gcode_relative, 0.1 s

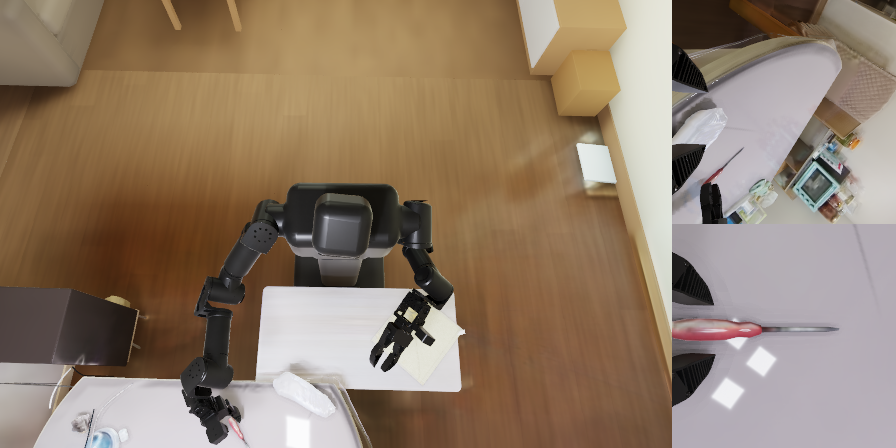R 602 -368 115, 40 30 -87, 62 -79 1, 41. L 411 124 243, 80 -54 -26, -30 -74 60, 43. Camera 401 -15 1595, -33 0 -94, -1 100 0

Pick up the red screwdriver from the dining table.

T1 G91 G1 X-0.2 Y0.2 Z-1.2 A0.0 B0.0 C0.0 S40.2
T2 G91 G1 X0.0 Y0.0 Z0.0 A0.0 B0.0 C0.0 S44.4
